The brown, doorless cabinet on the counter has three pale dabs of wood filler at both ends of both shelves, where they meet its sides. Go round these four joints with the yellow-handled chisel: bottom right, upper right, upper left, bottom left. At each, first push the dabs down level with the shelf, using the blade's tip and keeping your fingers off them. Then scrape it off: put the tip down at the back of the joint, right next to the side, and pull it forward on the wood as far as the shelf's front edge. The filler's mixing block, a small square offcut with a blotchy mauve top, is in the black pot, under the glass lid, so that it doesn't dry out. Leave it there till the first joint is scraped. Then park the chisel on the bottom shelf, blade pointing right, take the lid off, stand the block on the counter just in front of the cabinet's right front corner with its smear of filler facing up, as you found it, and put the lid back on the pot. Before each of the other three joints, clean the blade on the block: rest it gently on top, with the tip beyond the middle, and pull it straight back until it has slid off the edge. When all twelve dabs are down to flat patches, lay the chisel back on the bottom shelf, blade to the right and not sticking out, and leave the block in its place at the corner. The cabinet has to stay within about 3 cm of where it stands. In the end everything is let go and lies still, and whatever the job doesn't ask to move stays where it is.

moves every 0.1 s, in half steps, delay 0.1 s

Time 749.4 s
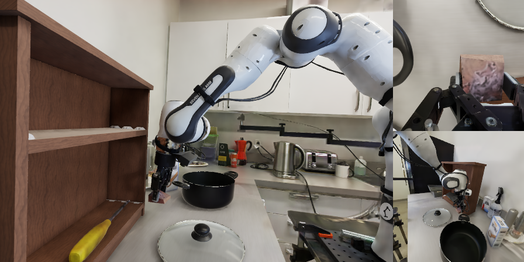C502 R467573419489599503477500403060e565442382

R473560524
R475550523
R476544521
R479540518
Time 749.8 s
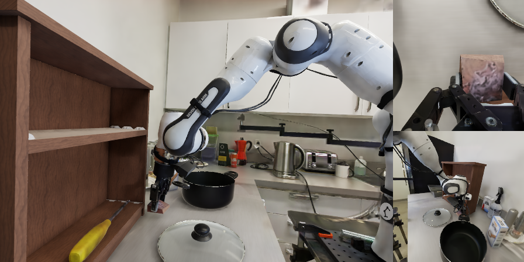C502 R466579420489599503477500403060e562447383

R480536517
R482534516
R482532516
R482534516
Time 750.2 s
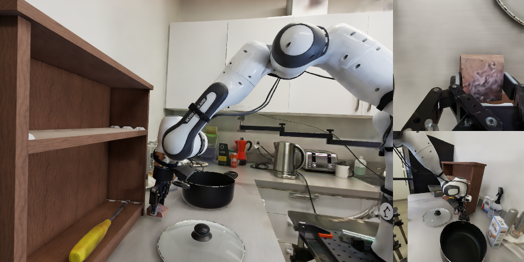C502 R466583420489599503477500403060e561449383

R482534516
R483534517
R483530517
R484524516
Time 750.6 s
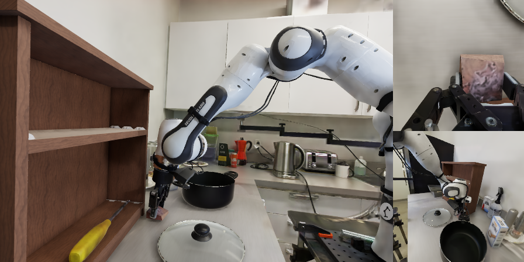C502 R466585420489599503477500403060e560451384

R483518514
R483516514
R483514514
R486514514
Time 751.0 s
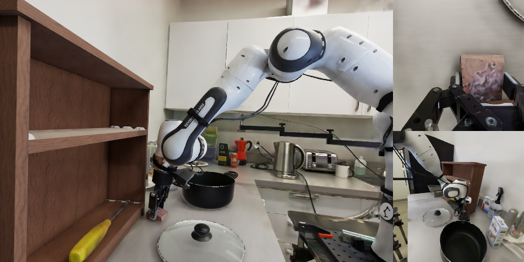C502 R465586420488599503477500403060e559452384

R487514513
R492512511
R494508506
R497502500
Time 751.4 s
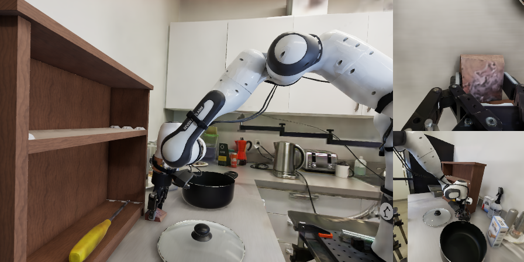C502 R464588422487599503478500403060e559453385

hold
hold
hold
hold
R501500499500500500516
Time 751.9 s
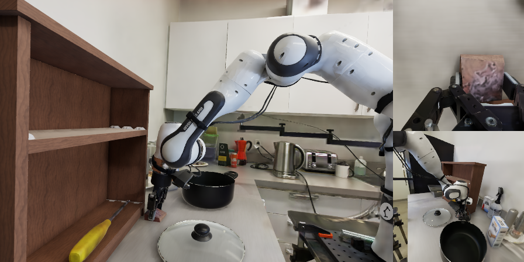C502 R463588422487599503478500402060e559454386

R501500499500500500516
R501500499500500500516
R501500499500500500509
hold
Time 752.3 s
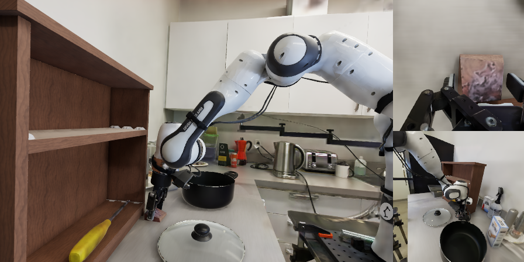C502 R463588422487599503478500402076e559454386

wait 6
R503496500
R503490500
R504466499
R506440494
R510398490
R520364483
R551358458496504493512
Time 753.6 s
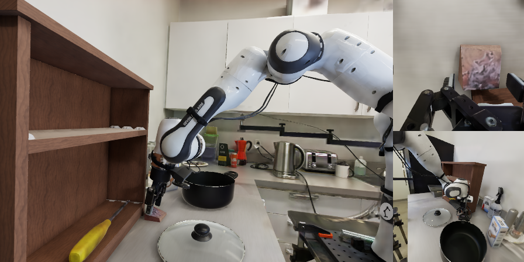C502 R461579423484599504478501402075e562449384

R579362435496510490512
R600404419496516487510
R612444414494518486500
R619474418496520484500
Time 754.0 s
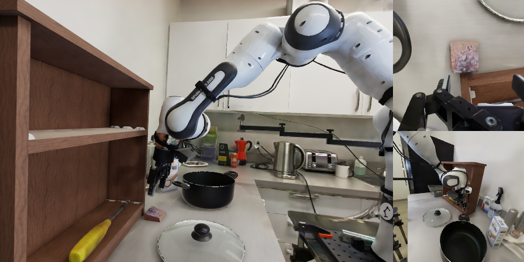C502 R467564414486599503474499403088e569437380

R596488443499516487500
R591490449499516490500
R586486448500518492500
R591486441500520492500
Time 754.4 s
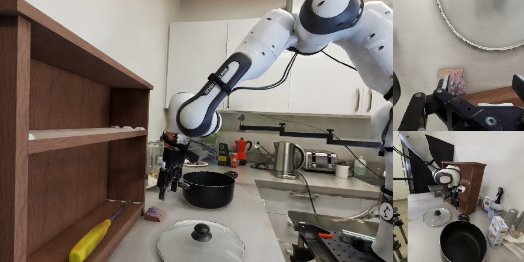C502 R479565406492600501468498405088e574430376

R572484453500516494500
R572482451500516494500
R576482449500518494500
R586484442500520494500
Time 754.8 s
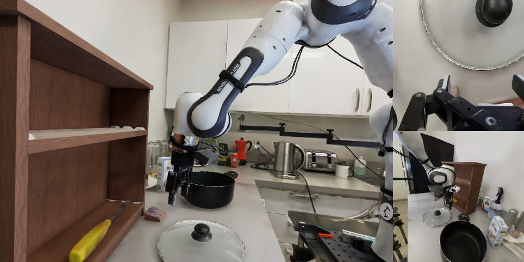C502 R488565398496600500462499408088e578426372

R569484453501516496500
R572488451501516496500
R575492451501518496500
R575494451500518494500
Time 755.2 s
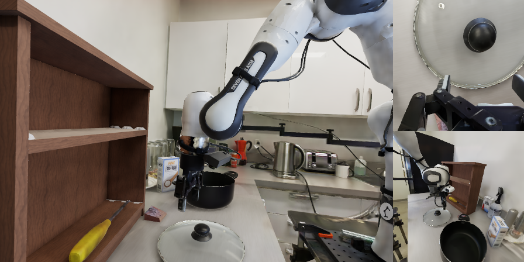C502 R497566390499600500456499410088e581423370

R562510460500514497500
R545520475501512499500
R533528484500510500500
R523526492500508500500
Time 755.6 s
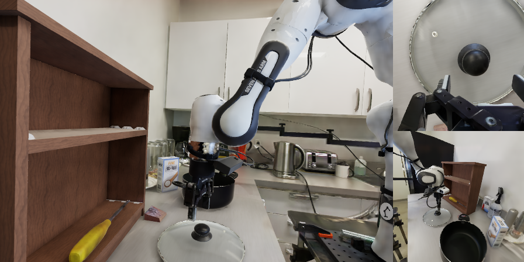C502 R503569385500600500452500412088e583421368

R513526496500506500500
R506524497500506500500
R503524497500506500500
R500522497500506500500
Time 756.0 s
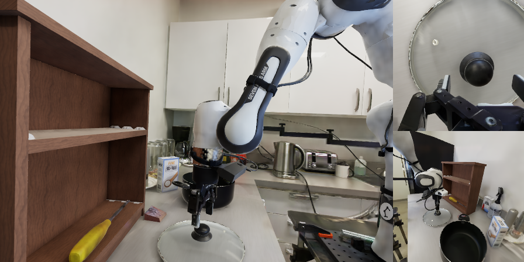C502 R505573385501600500452500412088e581422368

R500520497500506500500
R497520497500506500500
R497516497500506500500
R496510496500506500500
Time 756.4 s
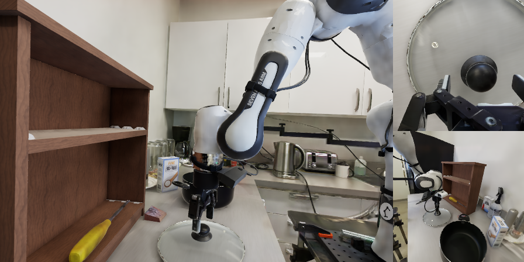C502 R506577385501600500452501412088e579424368

R494504497500506500500
R493500496499506501500
R493498496499506501500
R493498496499506501500
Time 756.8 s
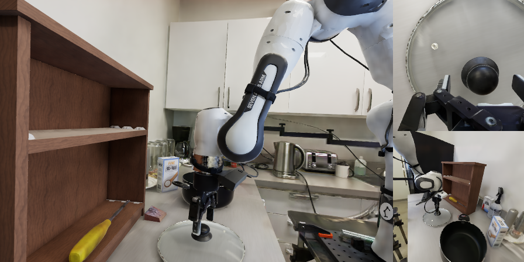C502 R506577385501600500452501412088e578424369

R494500497500506500500
R494500497
R496500496
hold
